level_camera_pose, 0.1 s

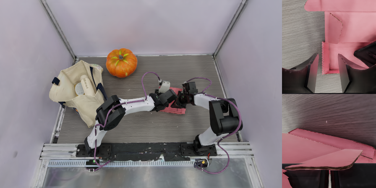R 197 945 455, -41 84 36, 84 50 -21, 0. L 118 895 467, 16 69 70, 98 -4 -18, 40. Camera 962, -2 87 50, 100 2 0
R549736364459584536584550479000 L529724367516569570598496482040

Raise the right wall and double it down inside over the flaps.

R551739362463587533585546476000 L527734366511572568598502482040
